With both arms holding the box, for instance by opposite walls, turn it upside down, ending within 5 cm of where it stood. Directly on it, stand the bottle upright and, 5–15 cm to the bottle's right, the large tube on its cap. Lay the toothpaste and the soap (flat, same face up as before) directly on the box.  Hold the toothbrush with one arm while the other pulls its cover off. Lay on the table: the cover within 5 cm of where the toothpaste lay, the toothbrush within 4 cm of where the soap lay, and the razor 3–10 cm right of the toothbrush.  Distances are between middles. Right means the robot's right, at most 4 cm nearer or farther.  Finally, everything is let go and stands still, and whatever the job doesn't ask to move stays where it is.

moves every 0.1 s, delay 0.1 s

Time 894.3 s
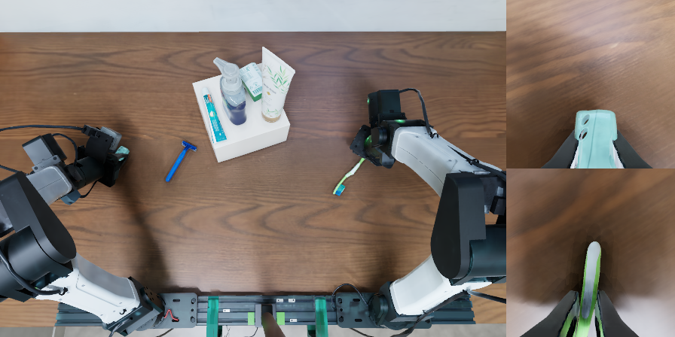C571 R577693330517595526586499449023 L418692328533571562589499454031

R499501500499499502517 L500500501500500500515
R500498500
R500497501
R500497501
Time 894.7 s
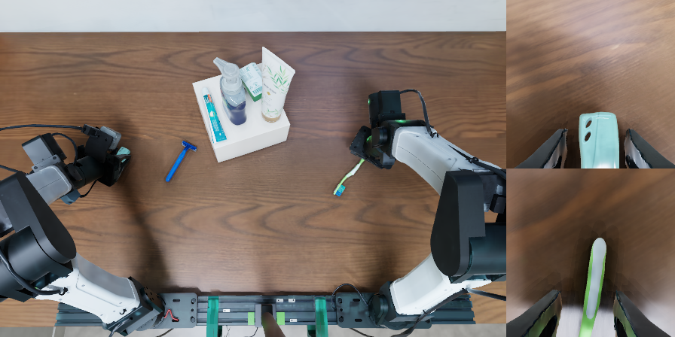C571 R576693330515596525586500449031 L418692328533571562589499454038

R501480503502500500500 L499484501502500501500
R501463505505500500500 L498466503504500503500
R500449510507500500500 L499454503504500503500
R500437516510500500500 L497445504505500504500
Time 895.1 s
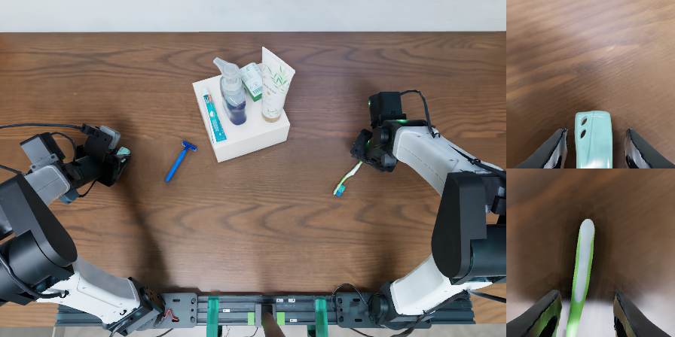C571 R576688327515597520586497450031 L418684328533571562589500454038

R511440517509499500500 L511457498504501502500
R522449512507499500500 L526470491503501501500
R521463510506499500500 L526484490
R524470508505498501500 L535499484498502498500
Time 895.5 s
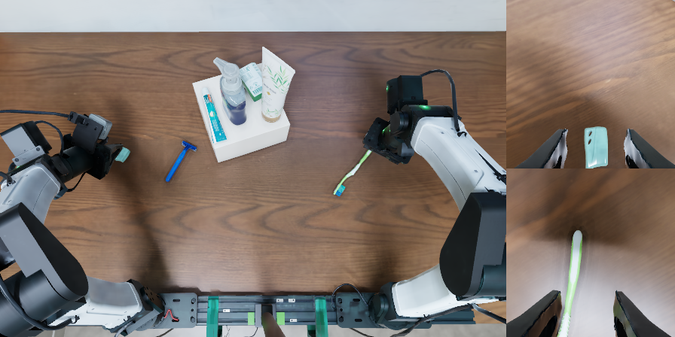C571 R583679327515597521586498449031 L422674328532568566588505453038

R528472507504497501500 L538510480496501497500
R536471507503497501500 L544513476495502497500
R524474509504497500500 L531508482496500498500
R524477509504496500500 L529507481496499499496
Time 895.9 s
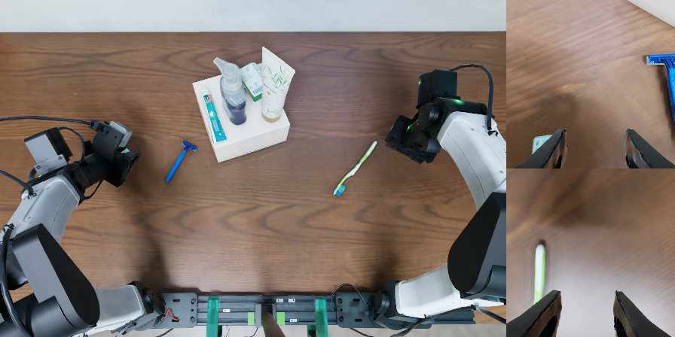C571 R593675326513597519585498448031 L433676323535569563586502449038

R527480506502496501500 L533508479496498500500
R536479506501496501500 L541511473495498499500
R540481506500496501500 L538516481496496499500
R539483506500495501500 L533521489495494499500
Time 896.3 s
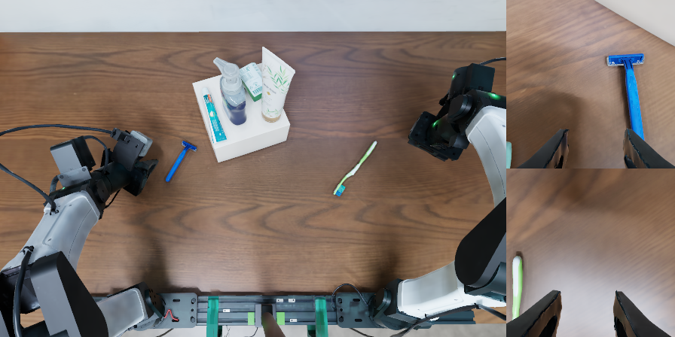C571 R604671325512598517586499448031 L444677319536569563585504448037

R536483506500495501500 L529525493493493498500
R524485507502495500500 L518521492493493498500
R519485508502496500500 L508518490493494499500
R516486507502496500500 L502514490494495499500
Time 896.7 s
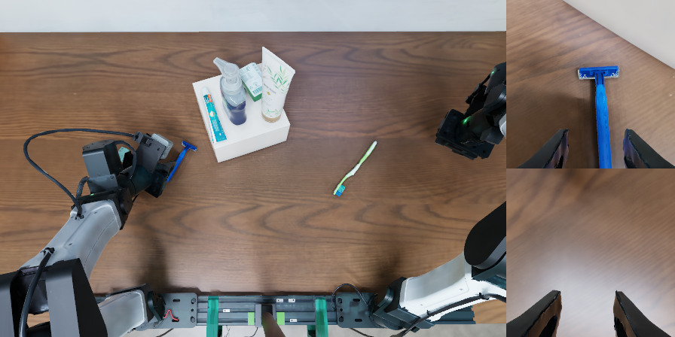C571 R613669325510599514587499450031 L451681319535569563587502450037

R519486507502497500500 L502512491495497500500
R517487506502498500500 L503511491495498500500
R514488507502498500500 L503511490495498500500
R511489507502498500500 L502509492496498500500
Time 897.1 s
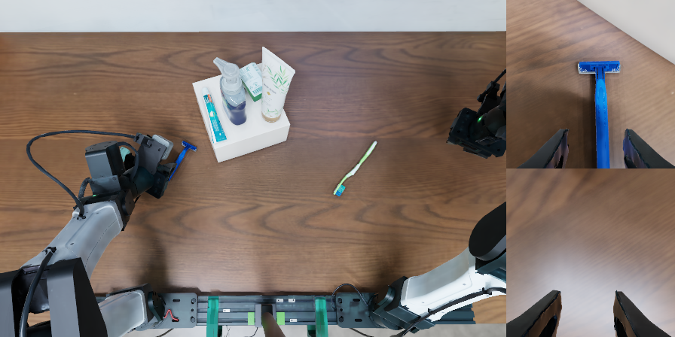C571 R619667325508599513587499451031 L451683318533571562588501452037

R510489506502498500500 L501506494
R510489506 L501502497
R510489506503499499500
R509490506
